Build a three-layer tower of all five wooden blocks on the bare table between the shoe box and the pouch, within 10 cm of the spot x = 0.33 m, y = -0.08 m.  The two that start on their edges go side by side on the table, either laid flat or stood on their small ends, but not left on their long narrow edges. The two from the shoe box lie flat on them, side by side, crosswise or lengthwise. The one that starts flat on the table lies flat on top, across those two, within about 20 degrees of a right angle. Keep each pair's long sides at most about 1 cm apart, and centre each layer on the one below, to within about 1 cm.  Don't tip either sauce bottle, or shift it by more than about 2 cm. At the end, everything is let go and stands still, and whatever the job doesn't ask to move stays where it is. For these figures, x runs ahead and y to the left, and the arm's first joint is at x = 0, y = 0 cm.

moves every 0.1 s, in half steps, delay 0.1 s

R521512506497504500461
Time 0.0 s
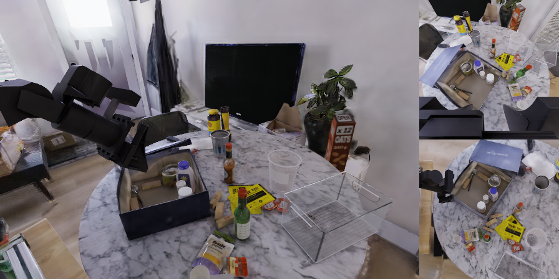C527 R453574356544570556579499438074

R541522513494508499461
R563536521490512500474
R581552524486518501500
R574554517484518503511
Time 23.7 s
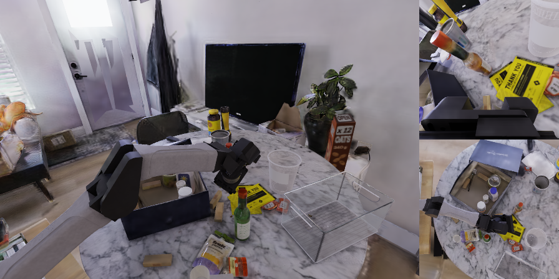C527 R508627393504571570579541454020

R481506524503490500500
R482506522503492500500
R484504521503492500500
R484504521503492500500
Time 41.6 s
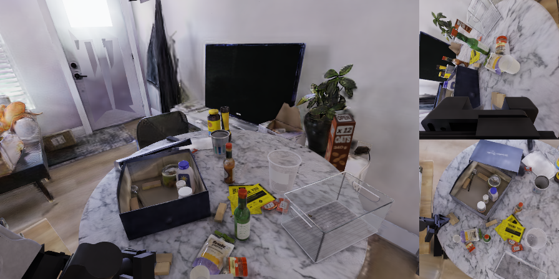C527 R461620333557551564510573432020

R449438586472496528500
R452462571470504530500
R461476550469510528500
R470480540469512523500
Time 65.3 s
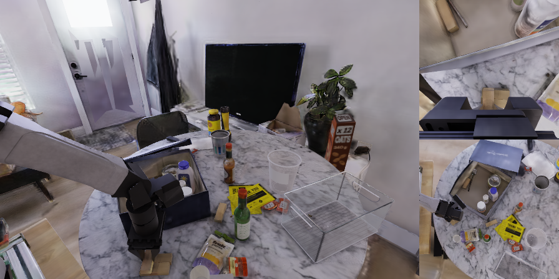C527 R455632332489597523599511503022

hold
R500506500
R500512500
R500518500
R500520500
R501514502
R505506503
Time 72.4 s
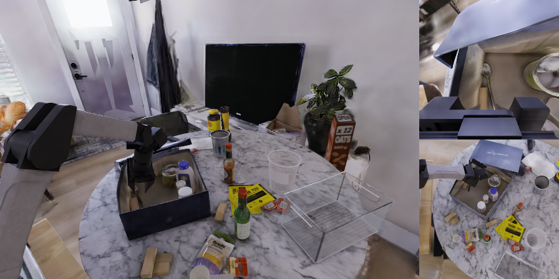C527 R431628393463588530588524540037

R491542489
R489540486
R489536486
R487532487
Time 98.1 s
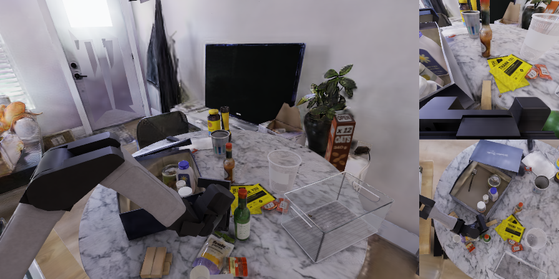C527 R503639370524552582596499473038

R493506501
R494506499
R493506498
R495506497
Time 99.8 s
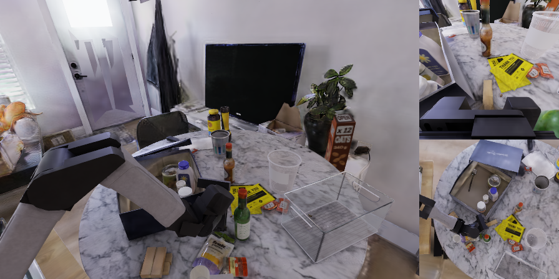C527 R502640370524552582596500472023

R500498500498500501479
R500484500498500501479
R499472498498500501479
R499472498
R499474498
R499474498
R500474500
R499474498
R499474498
R500474500
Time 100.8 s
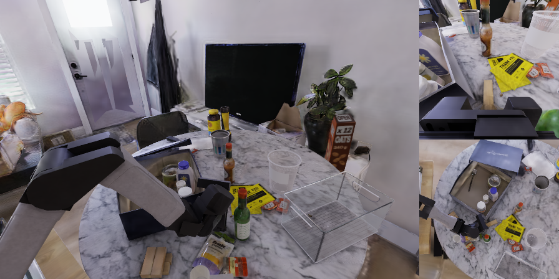C527 R502639370523554581596501472022

R505476503
R509476505503500495490
R512478508505500493490
R514480507505500493490
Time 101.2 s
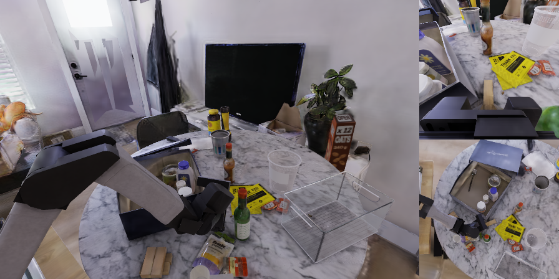C527 R501638369522555580596503472022

R512484508505500493490
R511488507503500495490
R509490505503500495490
R509490505503500495490
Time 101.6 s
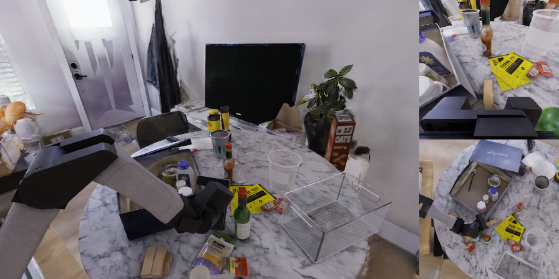C527 R501638369523555581596502472022

R507492505
R505494503
R503496503
R501498502
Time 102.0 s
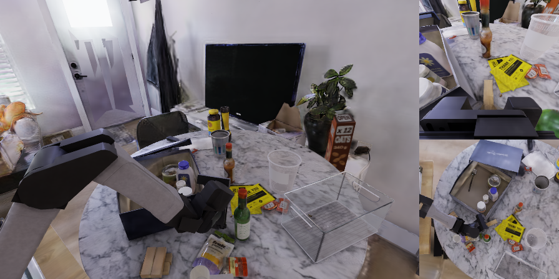C527 R502637370524553581596500472022

hold
hold
hold
R493478495
R488456489
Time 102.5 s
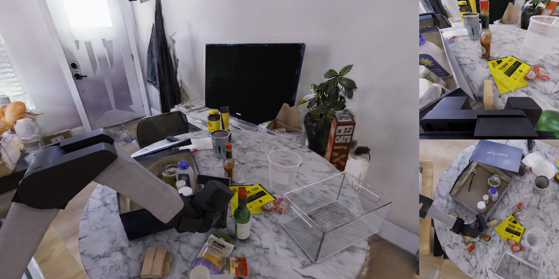C527 R503636370524553582596500472022

R487450485500504500490
R484464480497508500490
R477500469494514505490
R475532463491518508490
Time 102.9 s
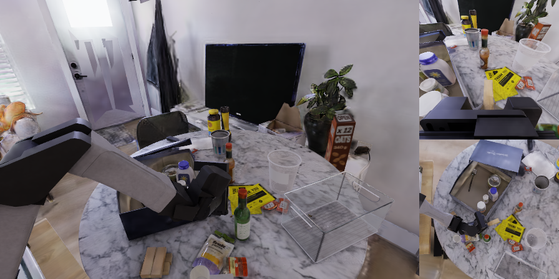C527 R505622371529547583595493470022

R477542462491520508490
R484532464493522504490
R488516466494526499490
R493506467496528495490
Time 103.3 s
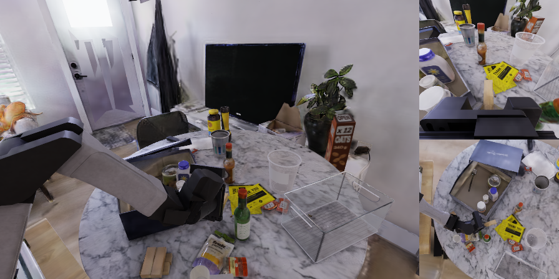C527 R502625366537550578592494461022

R485504463496532495490
R480510460496534498490
R469514456496536501490
R465516454497538503490
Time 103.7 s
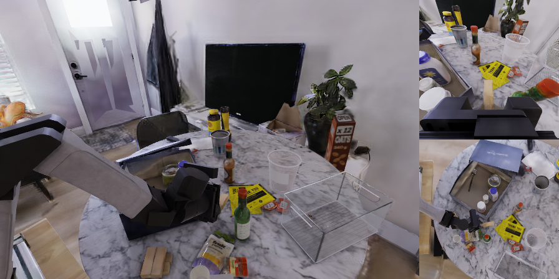C527 R499622362549548572585490449022

R460518455498538504490
R459518453498540504490
R458518455498540507490
R454518453498540507490
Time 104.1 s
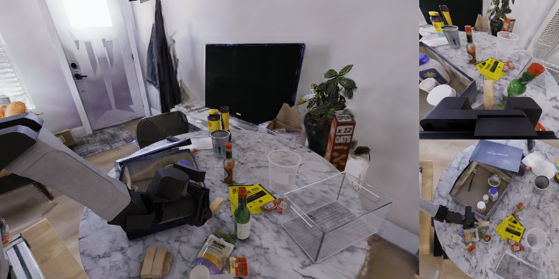C527 R493621358560548564576490435022

R445518449499542508490
R436522444499546508490
R427526439499550511490
R421526435499554511490
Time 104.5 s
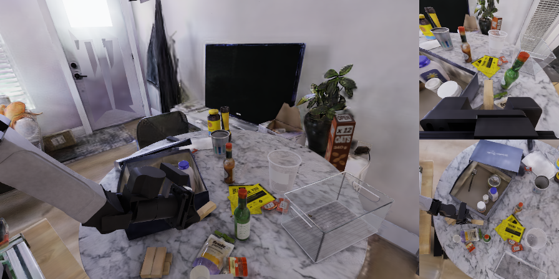C527 R483619353570548553563493423022

R443526443499546511490
R441530437497548513490
R433540428496550514490
R429550429491544518490
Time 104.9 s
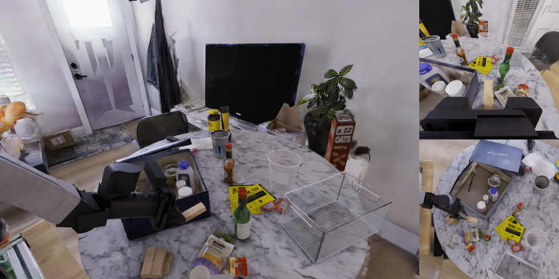C527 R475615350580544541547498412022

R422556424490546519490
R422554417490550519490
R431556422487542519490
R431558419487544519490
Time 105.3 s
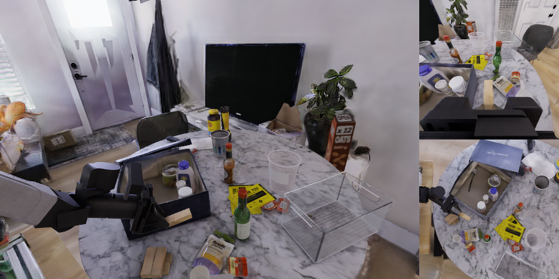C527 R464615347584545530531504405022

R437562417486544517490
R439562423483536517490
R447564422481532515490
R454562424482530512490
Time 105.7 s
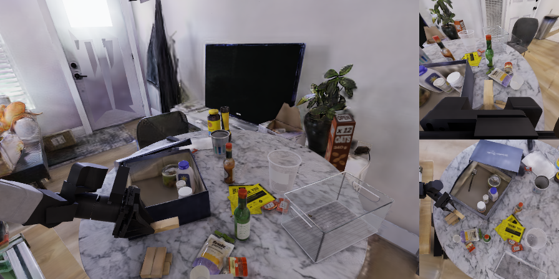C527 R457617343586548518517507402022

R457562429480526511490
R461556434482522510490
R473554439481518508490
R479556442481514508490
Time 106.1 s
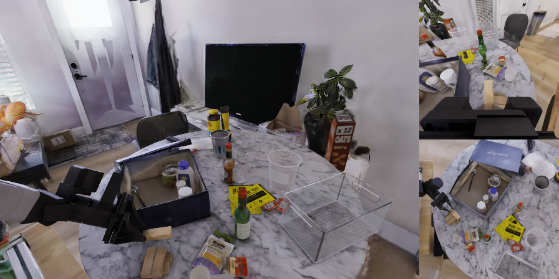C527 R453620340586549511508509401022

R483558447478510508490
R481564448476508509490
R481566451476506509490
R483558454478504508490
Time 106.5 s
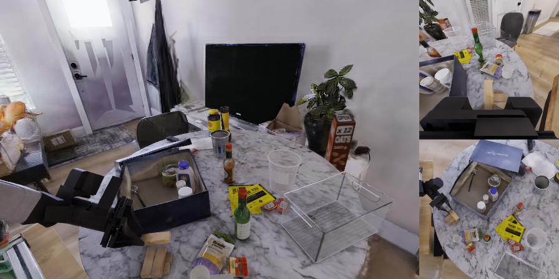C527 R452623338586550508504508400022

R486548460481504505490
R489538465483502504490
R489536468484502505490
R491536466484502505490
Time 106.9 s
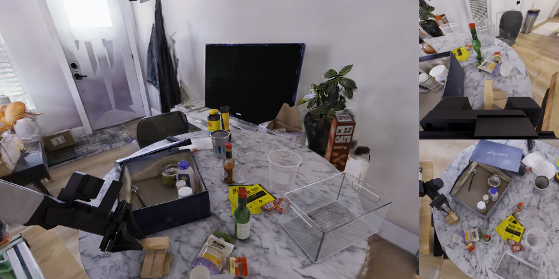C527 R452624338586551507503507400022

R489536465483502504490
R492532468485502504490
R495518478490502503490
R499506493
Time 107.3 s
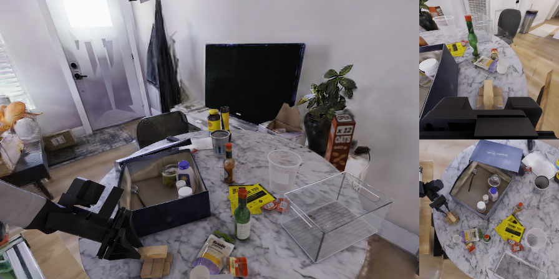C527 R450628334585553503503501400022

hold
hold
hold
hold
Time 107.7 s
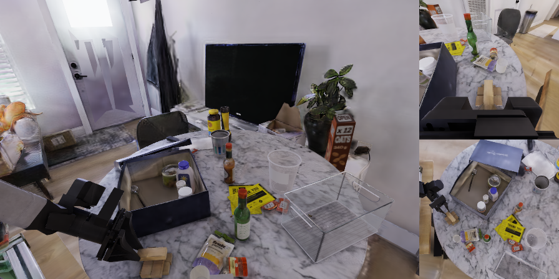C527 R450629333585553502503500400022

R502506499
R502510499
R502514499
R501514502
R503510503505502496490
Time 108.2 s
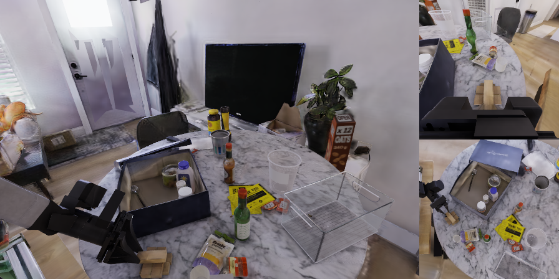C527 R450631333584554501503498400022

R503506503
R503500503
R503498503506500498490
hold
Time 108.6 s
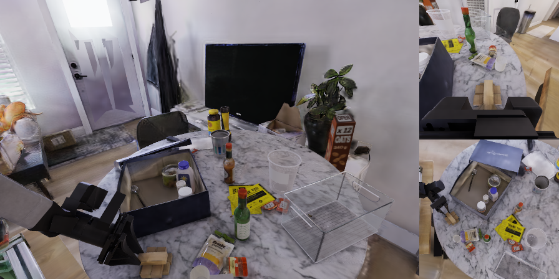C527 R450632333585553500502498400022

hold
R501498504
R501496504503500500516
R501498504503500500516
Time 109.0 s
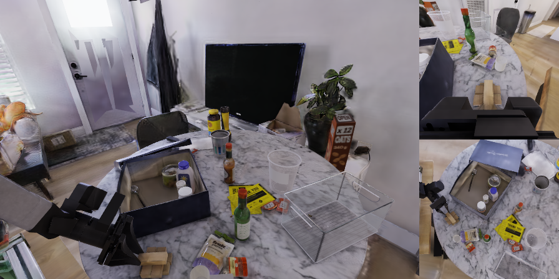C527 R450632333585553501502499400022

R500498503500500500516
hold
hold
hold
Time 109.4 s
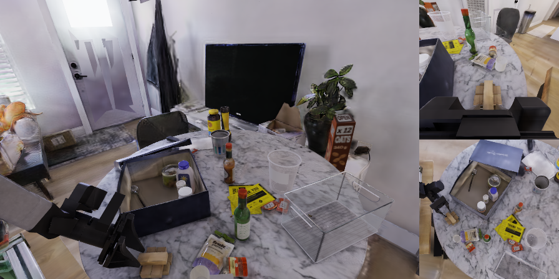C527 R450632333585553501501499400038

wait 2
R501488502
R501478502
R500458503
R501444504
R488432502500498500500
R472430494
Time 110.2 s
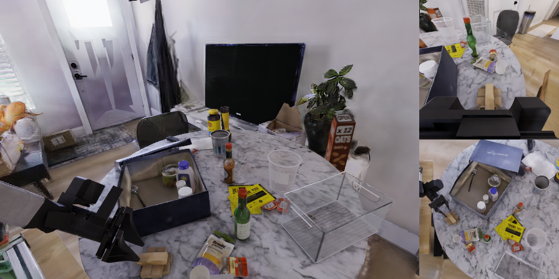C527 R451624334586551503501504400038

R456426487493498504500
R448424481488498505500
R461450475488502505500
R476480468485504504500
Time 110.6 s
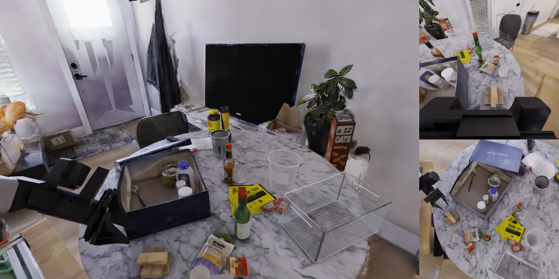C527 R445611337586551508505507400038

R489504465484504503500
R493506475487502503500
R495500488493500501500
R496498493
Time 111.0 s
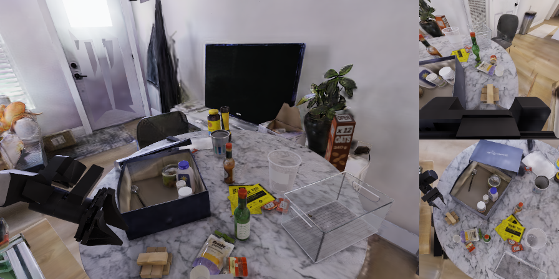C527 R444611333585553503502502400038

R497496497
R498496501
R501496504
R501494504
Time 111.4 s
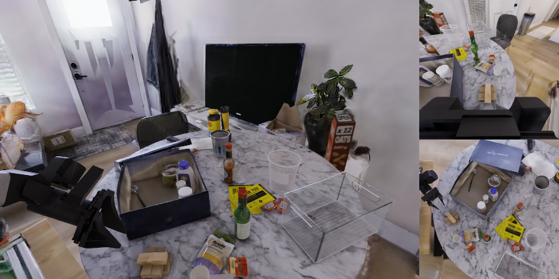C527 R443612332585553502502500400038

R502494506
R502494506
R501496504
hold
hold
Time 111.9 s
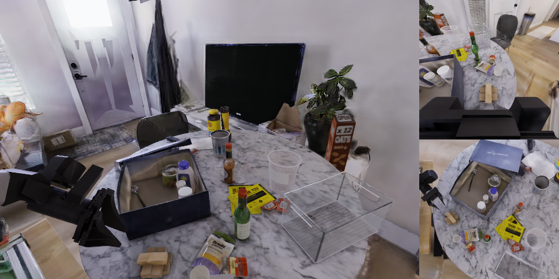C527 R443611332585553502502500400038

hold
hold
hold
hold
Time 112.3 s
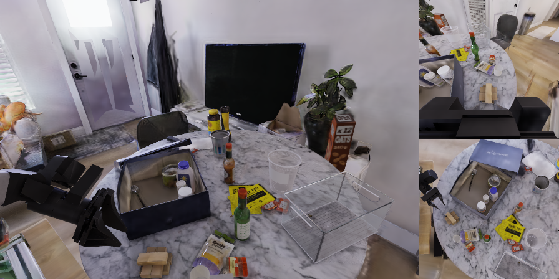C527 R443611332585553502502500400038

hold
hold
hold
hold
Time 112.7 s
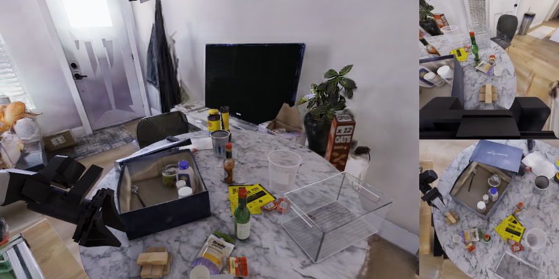C527 R443611332585553502502500400038

hold
hold
hold
hold
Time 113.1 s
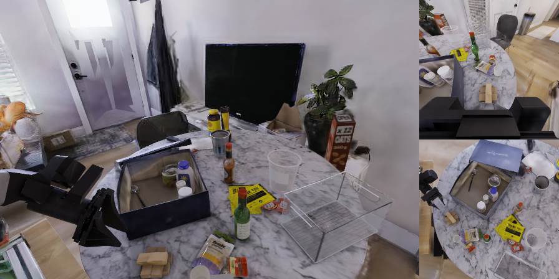C527 R443611332585553502502500400038

done
